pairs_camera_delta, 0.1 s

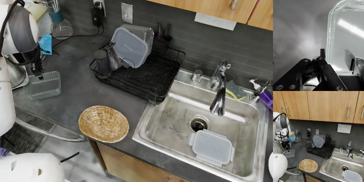R -483 -82 1077, 3 69 72, 26 69 -67, 40. Camera 1016, 0 -58 -82

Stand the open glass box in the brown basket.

position x=+0 y=-1 z=+10 rotation rx=+1.9 ry=+0.7 rz=+0.1 grip=+1
